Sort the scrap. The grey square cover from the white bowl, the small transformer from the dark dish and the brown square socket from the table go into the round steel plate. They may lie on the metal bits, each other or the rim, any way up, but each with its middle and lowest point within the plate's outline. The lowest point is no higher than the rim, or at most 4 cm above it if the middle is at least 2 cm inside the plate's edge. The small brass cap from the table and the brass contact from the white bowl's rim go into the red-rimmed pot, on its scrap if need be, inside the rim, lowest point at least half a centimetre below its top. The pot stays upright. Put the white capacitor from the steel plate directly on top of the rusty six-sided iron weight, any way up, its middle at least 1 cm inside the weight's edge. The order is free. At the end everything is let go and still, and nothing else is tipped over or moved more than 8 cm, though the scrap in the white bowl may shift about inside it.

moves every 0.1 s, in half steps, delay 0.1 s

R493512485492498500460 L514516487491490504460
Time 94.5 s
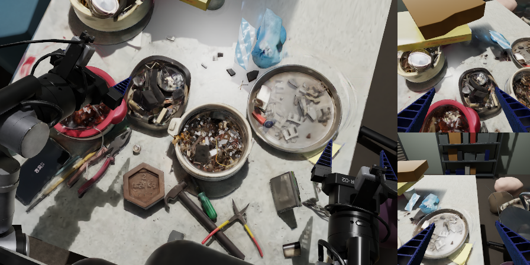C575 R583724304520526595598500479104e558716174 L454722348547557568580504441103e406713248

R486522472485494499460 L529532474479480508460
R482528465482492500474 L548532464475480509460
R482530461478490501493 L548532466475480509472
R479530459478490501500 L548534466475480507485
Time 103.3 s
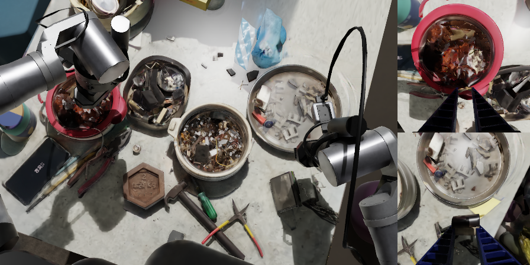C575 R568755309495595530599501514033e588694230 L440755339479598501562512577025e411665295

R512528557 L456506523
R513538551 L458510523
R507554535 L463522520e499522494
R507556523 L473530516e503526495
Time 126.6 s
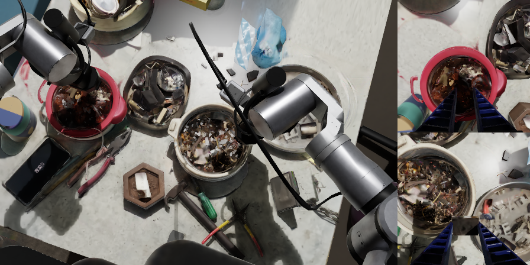C575 R532756323481597518567499574043e573672257 L434753346507598517594499466029e395664286

R557492531507538503490 L553506481509510486500
R559492531505538503490 L555506478507512484500
R555494529505536505490 L555506480507512486500
R559494531505540503490 L557506480509510486500
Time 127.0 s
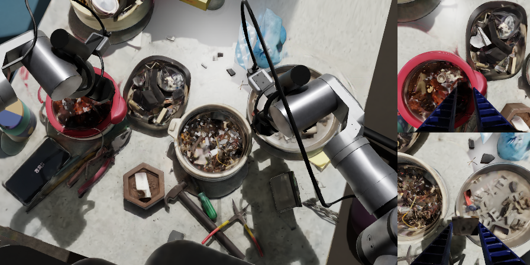C575 R544756328485596525585499553043e577672255 L445755342518596521591492459029e393664284

R557500527505538503490 L559506478509510484500
R549502529507538503490 L556506476507512486500
R546514525505530503490 L557508480509512486500
R540520524502520502490 L561510479509512482500e495528487
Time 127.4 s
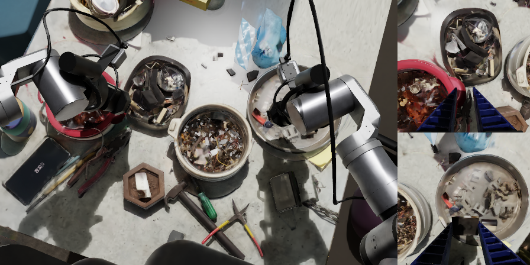C575 R555758332491595531596500528043e578673254 L458756338530592526586485451029e392667282

R533538520502510502490 L557516478507510484500e500536488
R524548519 L552518483508508488500
R517532511 L532512489505506493500
R511524512 L521520494
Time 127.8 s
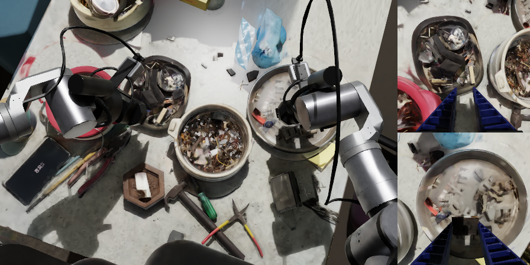C575 R561767335492595532597500522043e574677255 L469759334541587528580480444029e392673280

R507528515 L520528498
R508532511 L520528496
R508520511 L513516501
R508510509 L509514502
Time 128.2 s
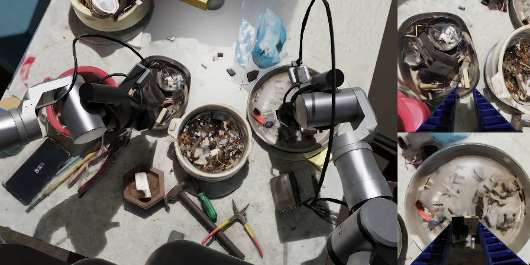C575 R562774336492594532597500523043e567680256 L473764333542586528580479443029e395677281

R506506509 L507516503
R504504509 L507516503
R502502510 L507512503
R502500510 L505508503
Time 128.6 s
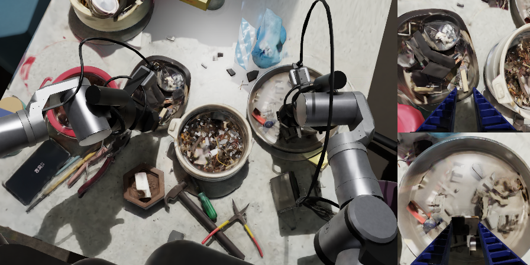C575 R563777336492595532598501522043e563681258 L475767333542586528580480443029e396680281

R502498510 L505508503
R502498510 L505510503
R502500510e466494511 L505510503
R502496510e475494507 L503504504
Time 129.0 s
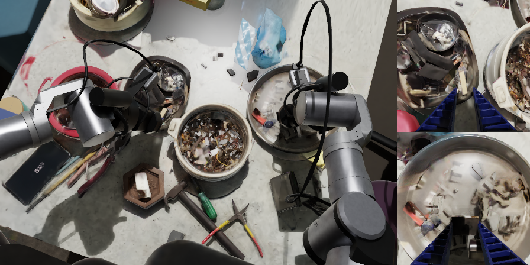C575 R563778337492594532597501522043e559681259 L476769333542586528580480443029e398682281

R504492509
R502492510
R500494508
R500492508
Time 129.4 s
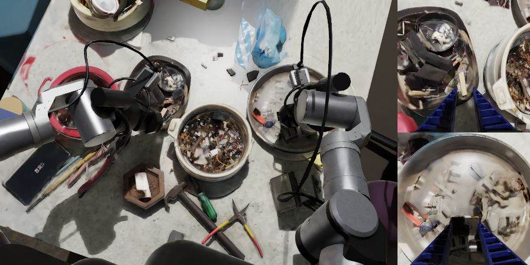C575 R563779337492594532598500522043e556681259 L477769333542586528580480443029e398682281

R500492508
R501496506
hold
hold
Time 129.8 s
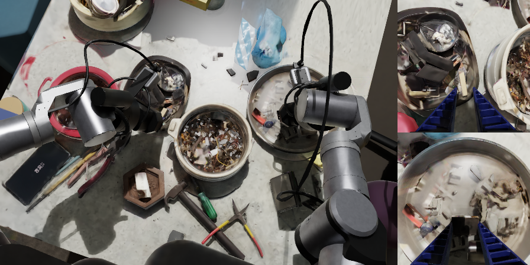C575 R563778338492594533598500522043e556681260 L476769334542586528580480443029e398682281

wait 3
L500510502
L501520504500502500500
L500522502
L500516502
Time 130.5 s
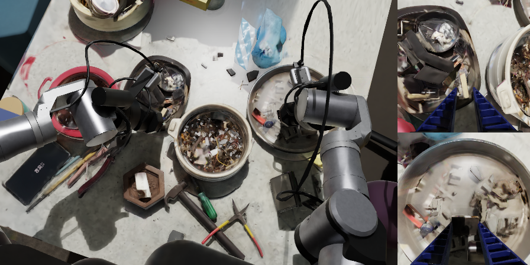C575 R563778338492594533598500522043e555681260 L477772334542586528580480443029e399683281

L502512502500502500500
L502508502
L502508500
L504510499
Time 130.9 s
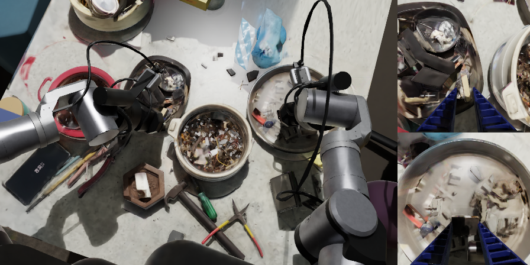C575 R563778338492594533598500522043e555681260 L477774335542586528579480443029e400685282

L502514500
L500508500
R500500500500500500518 L500504500500502500491
R500500500500500500518 L500502500500502500491
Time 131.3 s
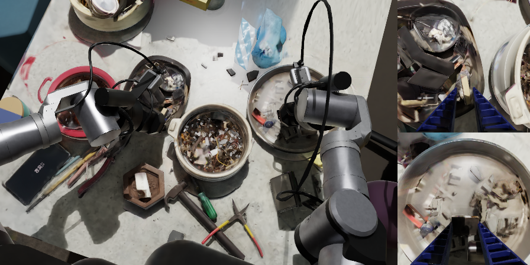C575 R563778338492594533598500522046e555681260 L477776335542586528579480442027e401686282

R500500500500500500511 L500500500498500500484
L502500498498500500486
L500500500500500500489
L500502498500500500491
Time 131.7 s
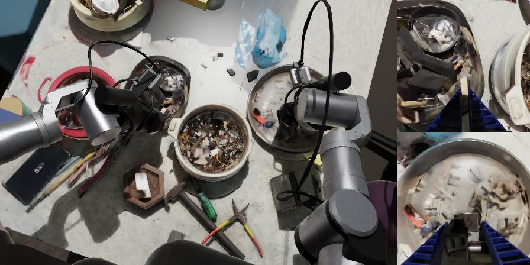C575 R563778338492594533598500522059e555681260 L477776335542586527579479442011e401686282

L500502498500500500495
L500500498500500500495
L500500498500500500495
hold
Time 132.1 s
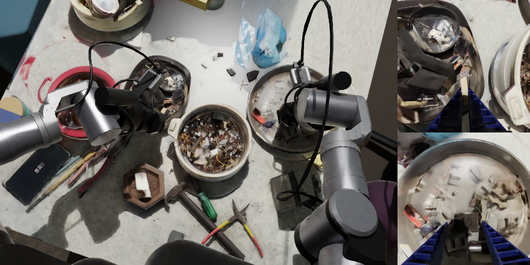C575 R563778338492594533598500522059e557680259 L478776335543586527579480442011e401685282

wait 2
R501472494 L502472500
R500446488 L504442501
R516424478e658480445 L520412506
R518418447e652470436 L530398508
R525422442e618466441 L542426508504504499490
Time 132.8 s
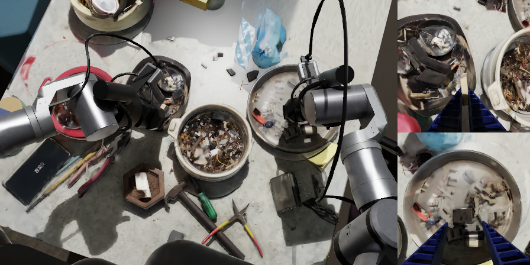C575 R566767336493594533598501519059e573677255 L479764334542587527579480443011e399680283

R530442449 L549456508508504498490
R526460460 L546472503508504498490
R531460463 L548482504506504499490
R535458460 L552492506506504501490e535528511
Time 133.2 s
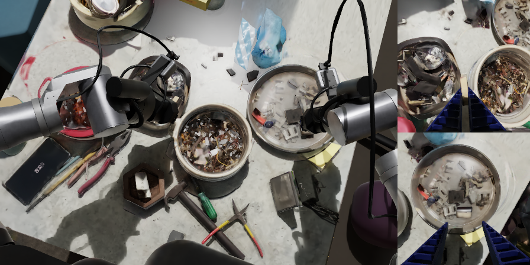C575 R572754327492594533598500522059e591671245 L487755336543585530578482440011e403679286

R535462462 L548496504506504501490e534528507
R531464463 L557496507508504498490
R531462463 L566496511510504500490
R520478478 L575496505508504500490
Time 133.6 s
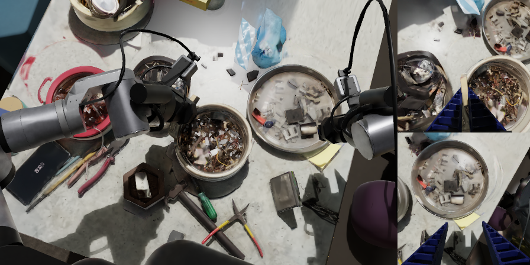C575 R579746319492594533598500522059e598666238 L499755337543584533576486437011e411684289

R507496493 L571496508508504500490
R499504496 L571496508508504500490
R499502496 L569498508508504500490
R499502496 L571498508510504500490
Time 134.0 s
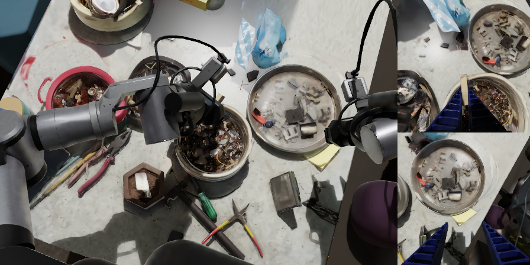C575 R581744318492594533598500522059e600665235 L515754338544582537574490433011e425688292

R501502496 L569498508510504500490
R502502498 L571496506508506500490
L569496508508504500490e564516495
L569500510510504500490e565516491
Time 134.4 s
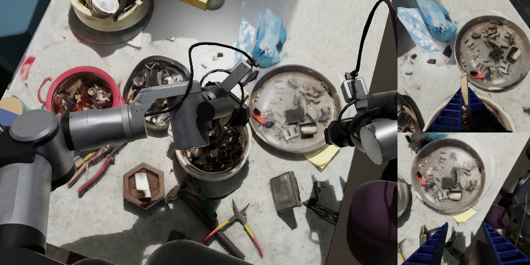C575 R581744317492594533598500522059e600665235 L528754339545580540572495431011e436690292

L569504508510504500490
L566514511508504500490
L563526509506504501490
L546542513
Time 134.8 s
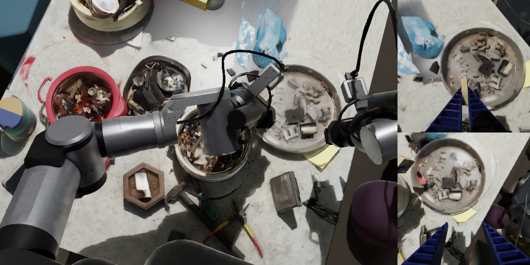C575 R581744317492594533598500522059e600665235 L543757340546577544570499428011e449692290

L533548512
L512534510
L510528508
L514528507
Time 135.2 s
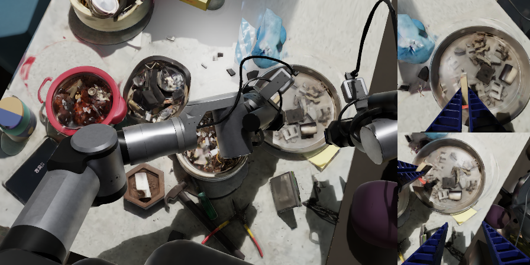C575 R581744317492594533598500522059e600665235 L548765341546577544570500428011e459694287

L511528506
L507522507
L505514505
L505510503
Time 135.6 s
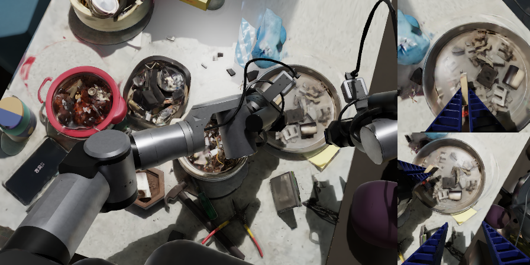C575 R581744317492594533598500522059e600665235 L550771342546577544570500428011e464694284

L507510503
L507510503
L507508503
L505508503e513488501
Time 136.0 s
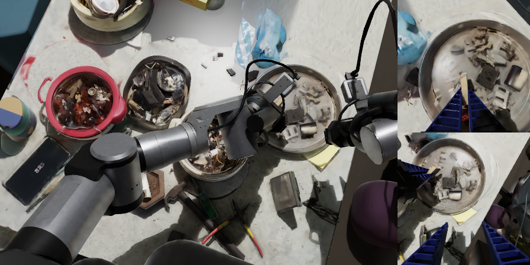C575 R581744317492594533598500522059e600665235 L551773343546577544570500428011e466694283

L507508503e515488501
L502504508
hold
L504496501
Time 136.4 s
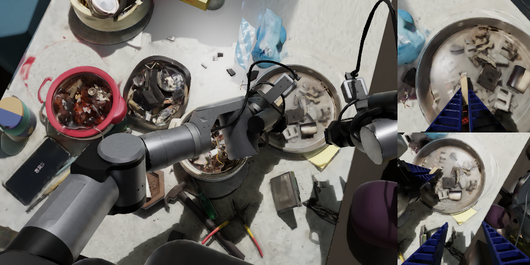C575 R581744317492594533598500522059e600665235 L552775343546577545570500428011e469693283

L504496501
L504496501
hold
hold
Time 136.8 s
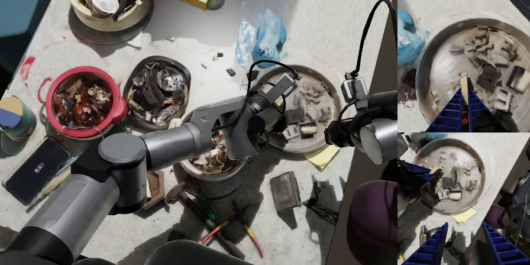C575 R581744317492594533598500522059e600665235 L552775343546577545570500428011e469693283

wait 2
L500500500500500500525
L500500500500500500525
L500500500500500500518
hold
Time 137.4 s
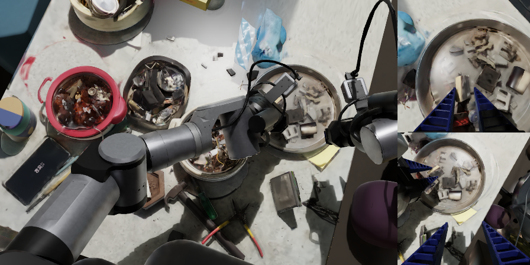C575 R581744317492594533598500522059e600665235 L552775343546577545570500428033e469692283

hold
hold
hold
L495474495
L490450490
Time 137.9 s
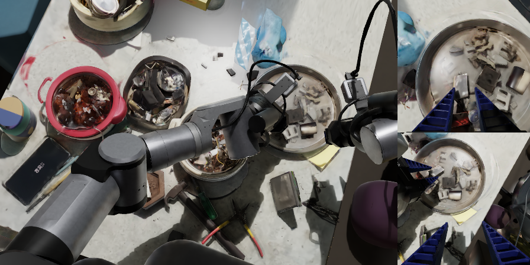C575 R581744317492594533598500522059e600665235 L552774343546577545570500428035e468692284

L487426484
L485414477
L490418480
L494432483
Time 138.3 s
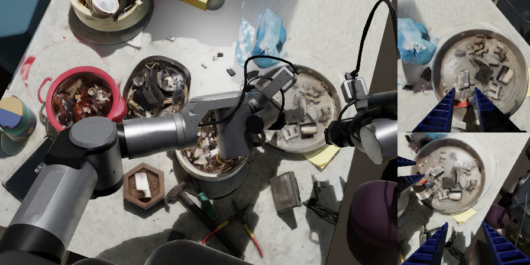C575 R581744317492594533598500522059e600665235 L548759340545577545570500429035e457690290

L496464491
L500488498
hold
L496502501
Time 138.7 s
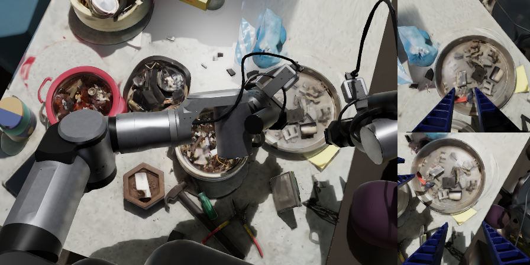C575 R581744317492594533598500522059e600665235 L548752339546577545569500428035e454688292

L496502501
hold
hold
hold
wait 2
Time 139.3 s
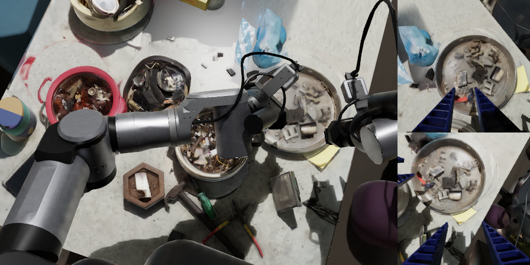C575 R581744317492594533598500522059e600665235 L548752339546577545569500428035e454688292

hold
hold
hold
hold
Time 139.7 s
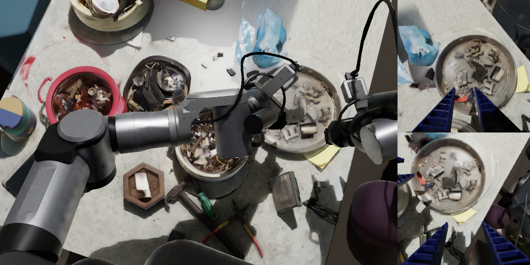C575 R581744317492594533598500522059e600665235 L548752339546577545570500428035e454688292

hold
hold
hold
hold
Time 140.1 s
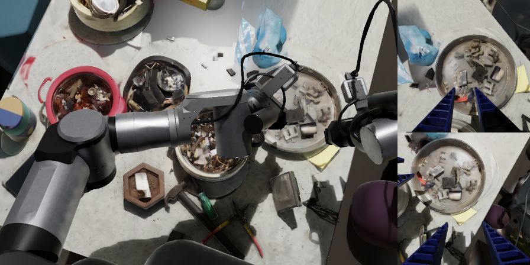C575 R581744317492594533598500522059e600665235 L548752339546577545570500428035e454688292

done
